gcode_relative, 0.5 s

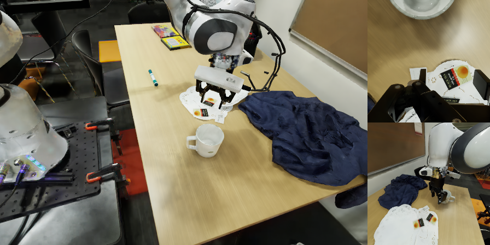R 572 5 118, -4 4 -100, -74 67 5, 66. Camera 264 -463 581, 28 63 -72, 94 -34 6

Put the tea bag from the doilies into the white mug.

G91 G1 X25.2 Y54.5 Z-26.2 A-0.9 B-1.1 C-6.4 S66.3
